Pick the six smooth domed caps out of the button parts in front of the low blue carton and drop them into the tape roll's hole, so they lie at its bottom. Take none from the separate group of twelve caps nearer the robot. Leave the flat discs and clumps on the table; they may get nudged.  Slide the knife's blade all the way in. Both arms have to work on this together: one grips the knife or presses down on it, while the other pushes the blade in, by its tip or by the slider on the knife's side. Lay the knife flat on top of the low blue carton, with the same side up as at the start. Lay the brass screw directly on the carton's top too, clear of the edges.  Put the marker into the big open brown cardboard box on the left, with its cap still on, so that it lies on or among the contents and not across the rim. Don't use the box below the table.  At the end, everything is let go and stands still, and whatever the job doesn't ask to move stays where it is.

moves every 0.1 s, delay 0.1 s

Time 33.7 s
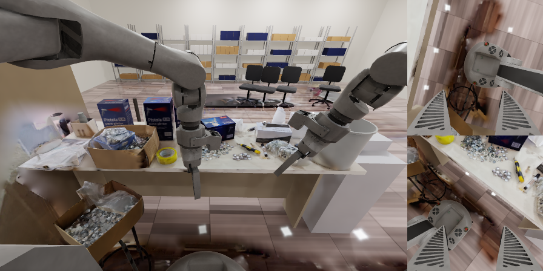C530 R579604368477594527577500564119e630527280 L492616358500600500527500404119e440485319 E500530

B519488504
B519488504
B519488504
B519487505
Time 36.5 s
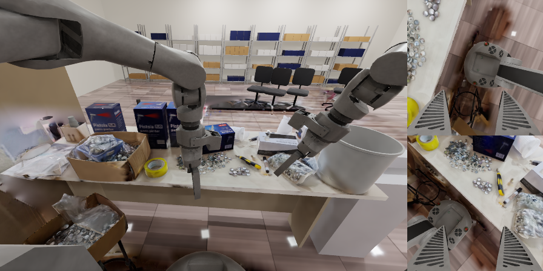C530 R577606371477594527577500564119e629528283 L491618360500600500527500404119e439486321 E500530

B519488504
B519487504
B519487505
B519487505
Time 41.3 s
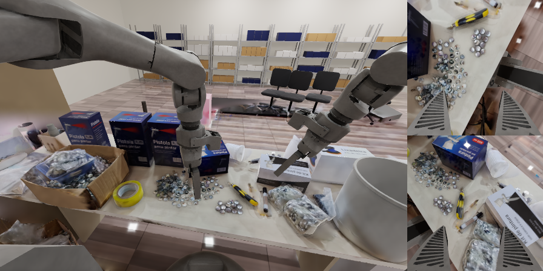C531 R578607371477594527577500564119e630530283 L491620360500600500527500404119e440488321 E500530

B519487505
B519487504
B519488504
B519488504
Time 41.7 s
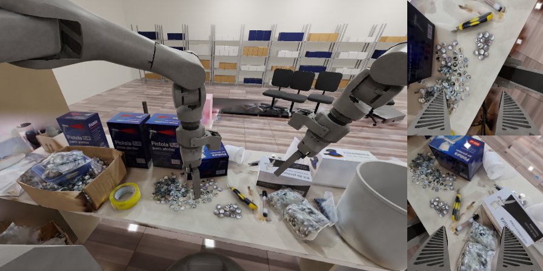C531 R578608371477594527577500564119e629531282 L491620360500600500526500404119e439488321 E500530

B519488504
B519487504
B519487505
B519487505
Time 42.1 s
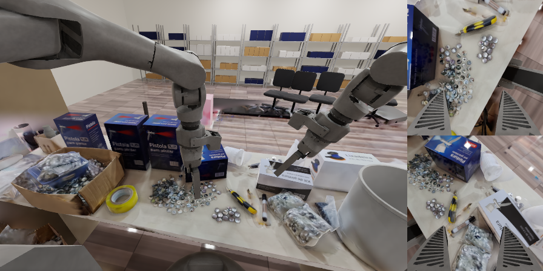C531 R579607370478594527577500563119e630530281 L492620360500600500526500403119e440488321 E500530

B519487504
B518488504
B518488504
B518488505
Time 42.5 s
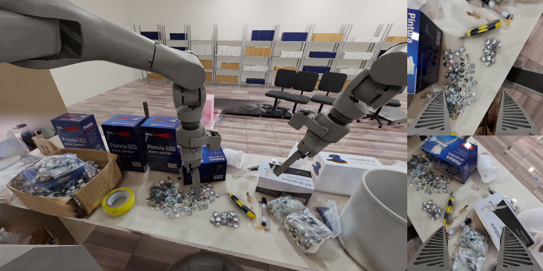C530 R579605371477594526576500565119e632528283 L493617360500600500528500404119e441485320 E500530

B519487505
B519487504
B519487504
B519487504
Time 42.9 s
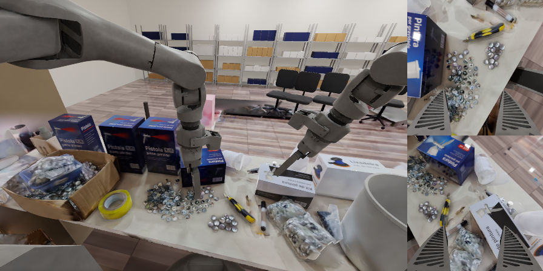C531 R579607370477594527577500564119e631530281 L493619359500600500527500404119e441487320 E500530

B519488504
B519488504
B519488505
B519487505
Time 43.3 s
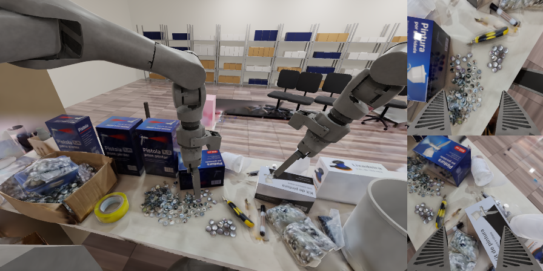C531 R578608367478594527578500563119e628531277 L492620357500600500525500403119e439488319 E500530

B519487505
B514490503
B510492502
B506495501
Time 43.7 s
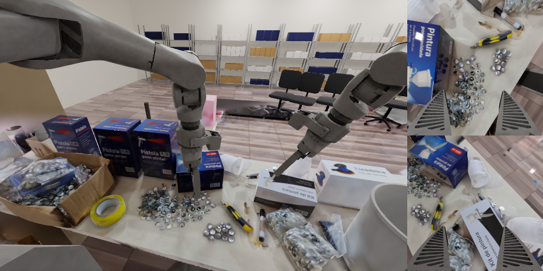C530 R582603374477594527577500564119e633525285 L495615364500600500526500404119e443483324 E500530

hold
hold
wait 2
L504509502500504500495
L509518503500507500495
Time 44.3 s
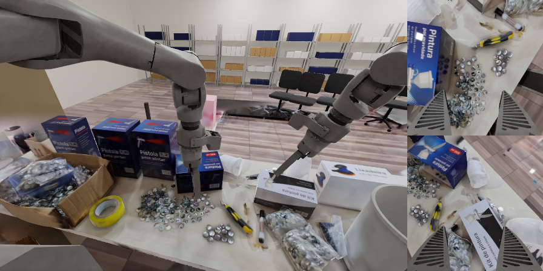C531 R578607371477594526576500565119e631530284 L492620360500600500526500403117e442488320 E500530

L514528502499510500492
L517532503499512500492e527512507
L517529502499511500492e526511505
L519527504500511500492
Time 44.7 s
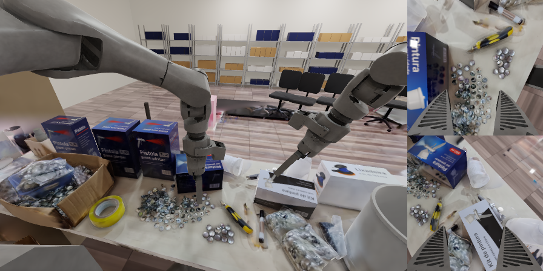C531 R578607371477594526576500565119e631530284 L497630361499600499514500401106e448492323 E500530

L518531503500511500492
L517533501499511500492
L517528501499508500492
L516523502500505500492
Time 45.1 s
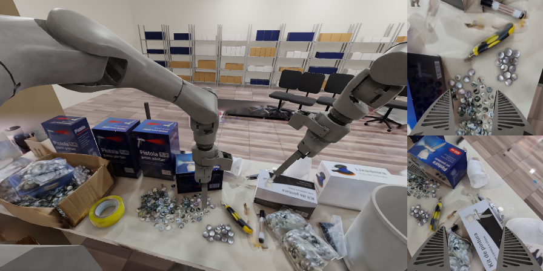C531 R578607371477594526576500565119e631530284 L503641364499600500499500400093e457499324 E500530

L513518502500504500492
L509515501499503500492
L508512501500503500492
L505508500500502500492
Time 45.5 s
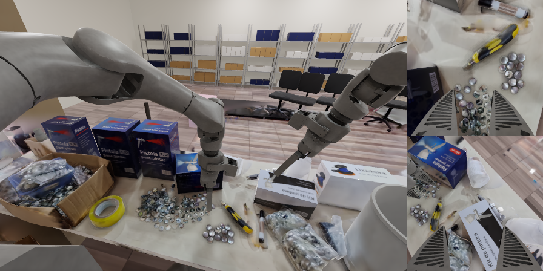C531 R578607371477594526576500565119e631530284 L508648365499600500494500400080e462505325 E500530

L504507500500501500492
L504506501500500500492
L504506501500500500492
L504506501500500500492
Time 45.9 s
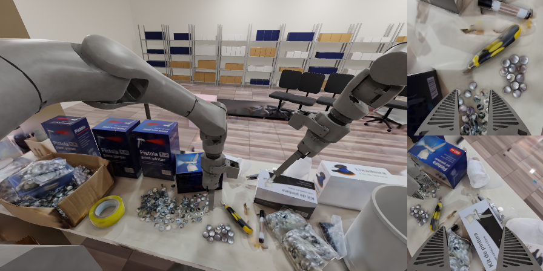C531 R578607371477594526576500565119e631530284 L510650365499600500493500400067e465507325 E500530

L505506501500501500492
L505506501500501500492
L502504500500500500492
L500502500499500501492
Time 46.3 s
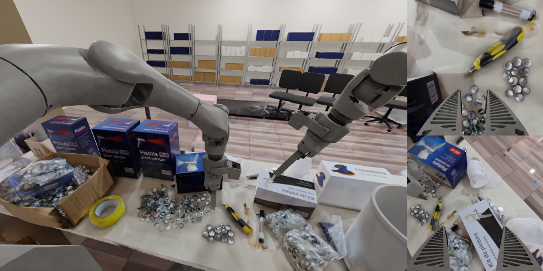C531 R578607371477594526576500565119e631530284 L512652365500600500493500400054e466509325 E500530

L499501500500500501492
L500502501500500500492e497504501
L499501500500500500492e496504502
L496502500500499501492
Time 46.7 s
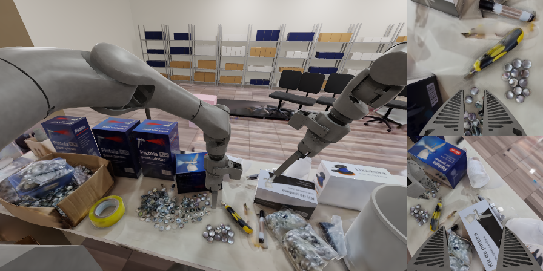C531 R578607371477594526576500565119e631530284 L513652365499600500492500400042e467509325 E500530

L499500500500500500492
L500500500500500500492
L501500501500500500494
hold
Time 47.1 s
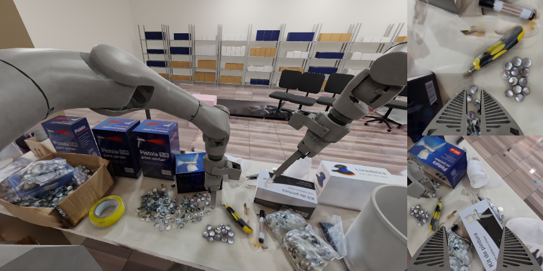C531 R578607371477594526576500565119e631530284 L512652365499600500493499400029e466510325 E500530

hold
hold
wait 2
L501505499
L501509499
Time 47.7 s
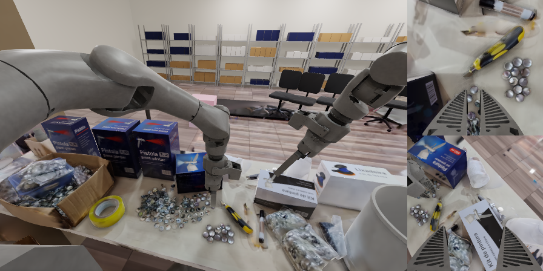C531 R578607371477594526576500565119e631530284 L512653365499600499493499400028e466510325 E500530

L501510499
L501507500
L501506501
L500506502
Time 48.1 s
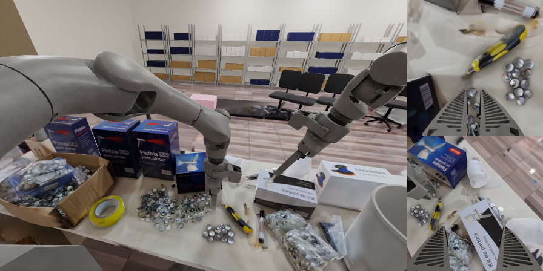C531 R578607371477594526576500565119e631530284 L512656365499600499493499400028e467512325 E500530

L501506501
L501506501
L501505501
L501503501
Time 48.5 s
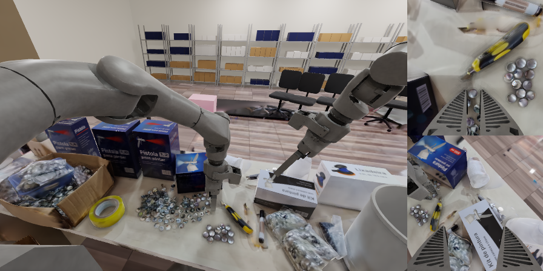C531 R578607371477594526576500565119e631530284 L512658365499600499493499400028e468514325 E500530

L501502502
L501503502
L501502501
hold
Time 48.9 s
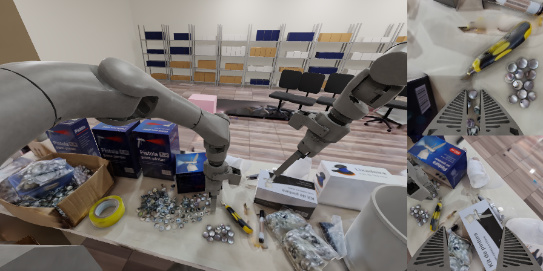C531 R578607371477594526576500565119e631530284 L512658365499600499493499400028e468515325 E500530

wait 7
L500501501
hold
hold
hold
hold
hold
L500502500
hold
hold
hold
hold
L500501500
hold
L500501500500500500495
L500501500500500500495
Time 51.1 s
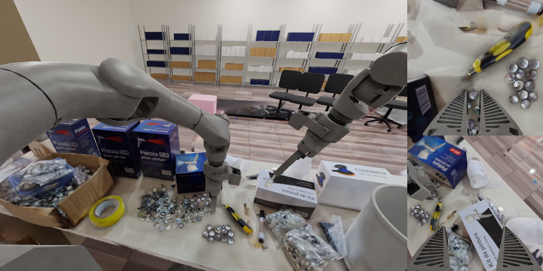C531 R578607371477594526576500565119e631530284 L512659365499600500493500400025e468515325 E500530

L500501499500500500492
L500501499500500500492
L500501498500500500492
L499499499499500500492
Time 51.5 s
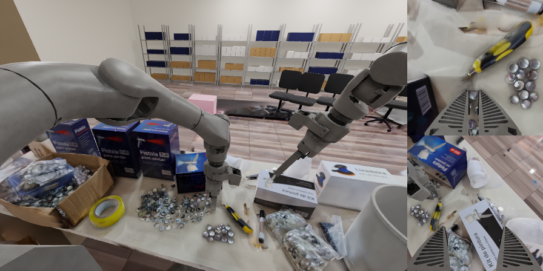C531 R578607371477594526576500565119e631530284 L513659365499600500493500400019e468515325 E500530

L499499500499500500495
L499499499500500500495
L499499500500500500506
hold
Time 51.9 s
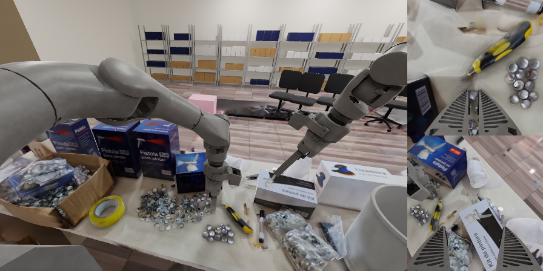C531 R578607371477594526576500565119e631530284 L512659365499600500492500400019e468515325 E500530

hold
hold
L499488500
L499477500
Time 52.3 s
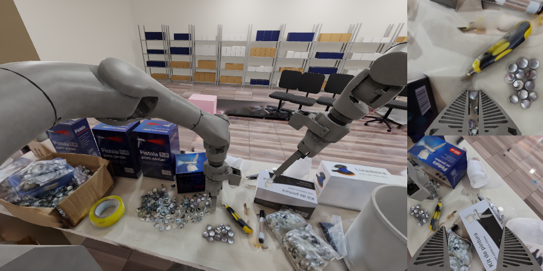C531 R578607371477594526576500565119e631530284 L512658365499600500492500400019e467513325 E500530

L483469499
L467466499
L460474501500496500500
L460485501501495500500
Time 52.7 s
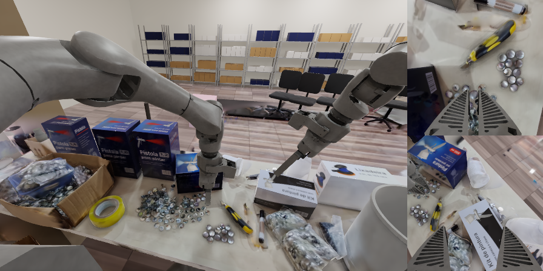C531 R578607371477594526576500565119e631530284 L505647364499600499492499400019e459505325 E500530

L461491499500495500500e462492500
L476494499500496500500e475497500
L475498500500495500500
L469499499500494500500
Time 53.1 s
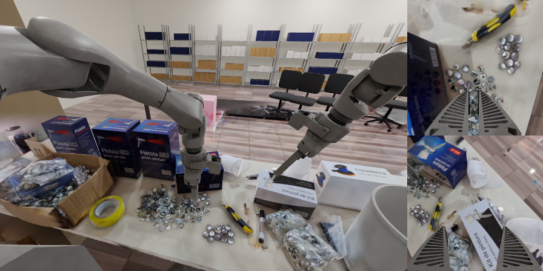C531 R578607371477594526576500565119e631530284 L491644364499600500498500400019e445500325 E500530

L462499498500493500500
L476498498500495500500
L476498498500495500500
L468499498500494500500
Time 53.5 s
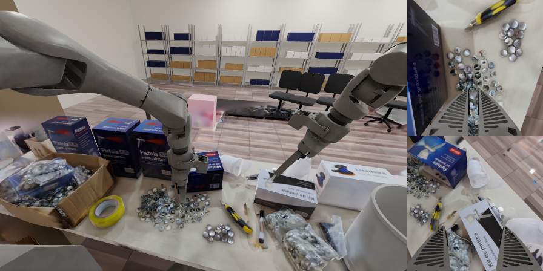C531 R578607371477594526576500565119e631530284 L481644363499600500505500400019e437499323 E500530

L462499498499493500500
L477498499500496500500
L479498500500496500500e478503494
L470499500500495500500e472504492
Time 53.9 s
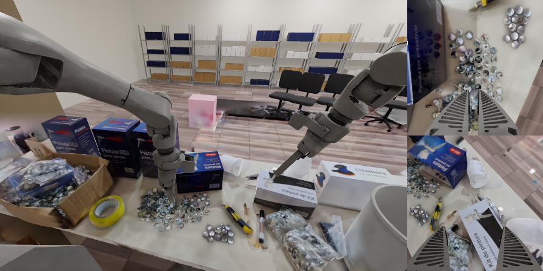C531 R578607371477594526576500565119e631530284 L469643363499600500512500401019e427498321 E500530

L460502496499493500500
L475501497500495500500
L478498500501496500500
L470498499500495500500
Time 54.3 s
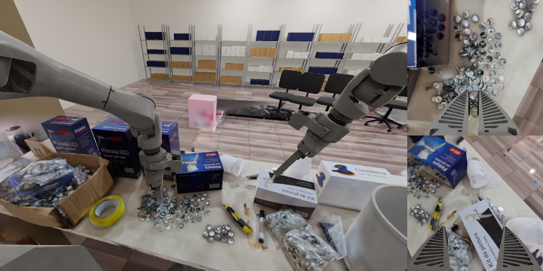C531 R578607371477594526576500565119e631530284 L458644361499600499519499402019e419499317 E500530

L463498500500493500500
L478498501501496499500
L478498500501496500500
L471499499500495500500
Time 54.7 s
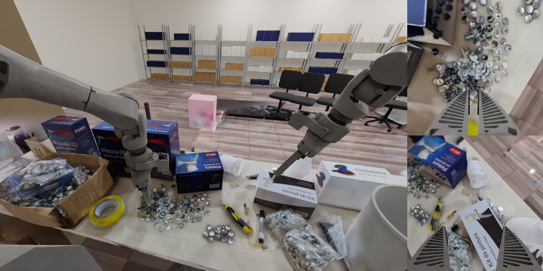C531 R578607371477594526576500565119e631530284 L446644360499600499526499403019e412498313 E500530

L464499499500494500500
L478498501501496499500e483503489
L478498502501496499500e483504488
L469500498500494500500
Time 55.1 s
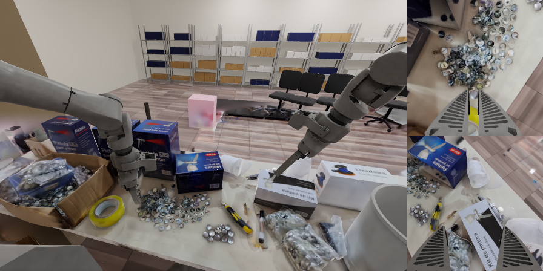C531 R578607371477594526576500565119e631530284 L435643360499600500532500405019e406498309 E500530

L463500497500493500500
L478498501500496500500
L481500502
L479503501
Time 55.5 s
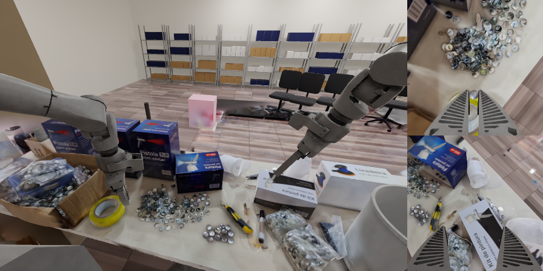C531 R578607371477594526576500565119e631530284 L422644358499600499538499407019e400499304 E500530

L479503501501498500500
L483501501e490505492
L485501501
L492502500
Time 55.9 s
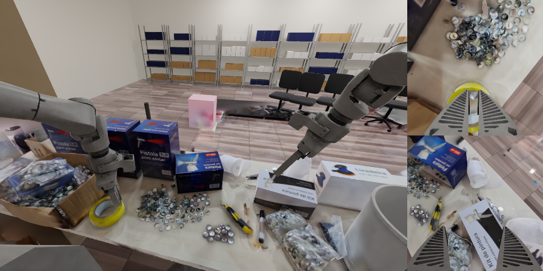C531 R578607371477594526576500565119e631530284 L416645358499600500539500408019e398500301 E500530

L493503499
L493502499
L493502499
L493501500
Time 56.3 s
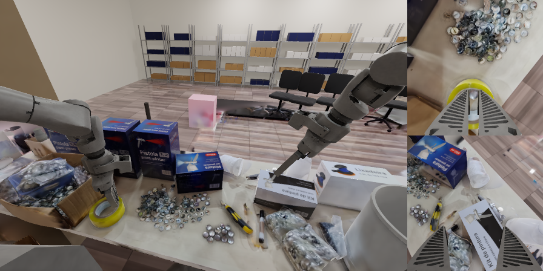C531 R578607371477594526576500565119e631530284 L413646358499600499539500408019e397501300 E500530

L493501501
L493501501
L495501501
L497500501
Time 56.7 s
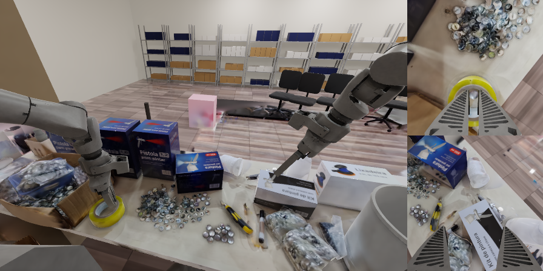C531 R578607371477594526576500565119e631530284 L410646358499600500539500408019e396501300 E500530

hold
hold
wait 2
L500500500500500500514
L500500500500500500509
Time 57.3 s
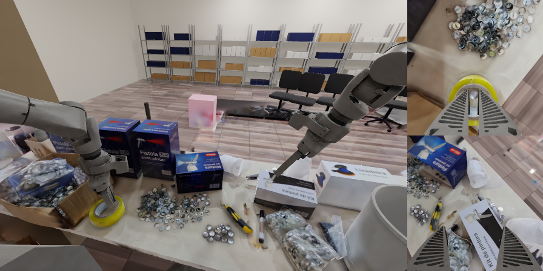C531 R578607371477594526576500565119e631530284 L410646358499600500539500408021e396501299 E500530

hold
hold
hold
hold
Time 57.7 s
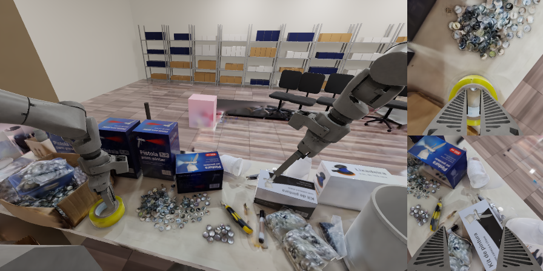C531 R578607371477594526576500565119e631530284 L410646358499600500539500408028e396501300 E500530

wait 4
L510497502
L521494503
L531494504499501500495
L534496502499501500495
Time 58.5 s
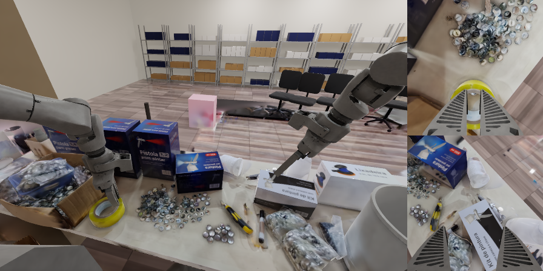C531 R578607371477594526576500565119e631530284 L415644360499600500539500408027e398500301 E500530

L533496502499502500492
L533499500499504500492
L536502500499505500492
L538503499499506500493
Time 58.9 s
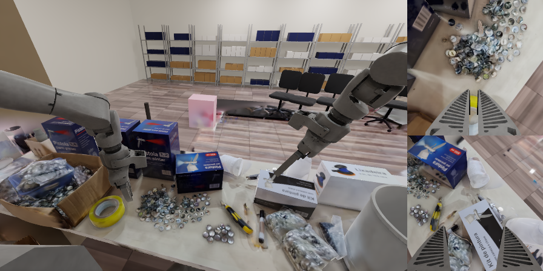C531 R578607371477594526576500565119e631530284 L429642362500600500535500406015e403500306 E500530

L537504499499506501494e515507515
L537504499499506501495e516508515
L535506497499506501495
L537505499499507500500
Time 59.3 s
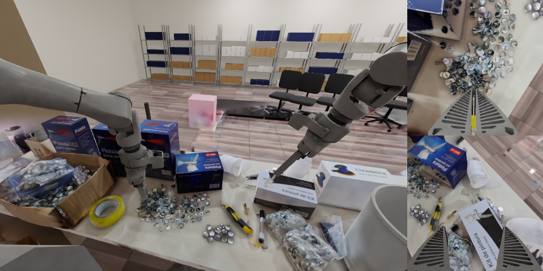C531 R578607371477594526576500565119e631530284 L445643363499600501526501403000e410501313 E500530

L537504499499507500500
L538503499499506500500
L538503499499506500500
L537504500499506500500
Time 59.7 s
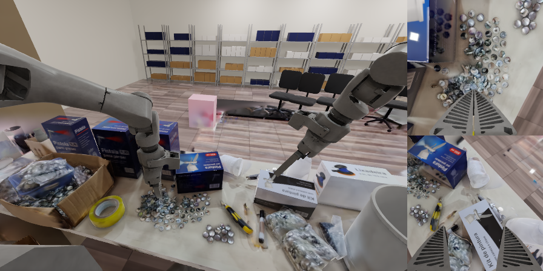C531 R578607371477594526576500565119e631530284 L459643364500600500518501402000e418502318 E500530

L537504499499506500500
L538504499499506501500
L538503498499507501500
L538503498498507500500e525510510
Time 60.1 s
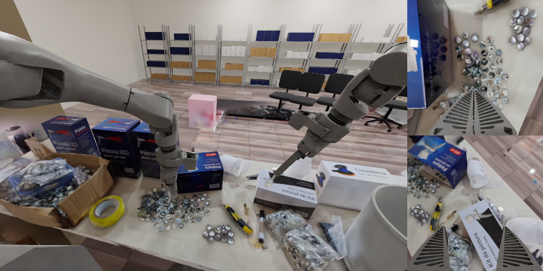C531 R578607371477594526576500565119e631530284 L473644366499600501509501400000e428504322 E500530

L539503499499506500500e525511509
L536505498499506501500
L536504499499507500500
L524502500500504500500
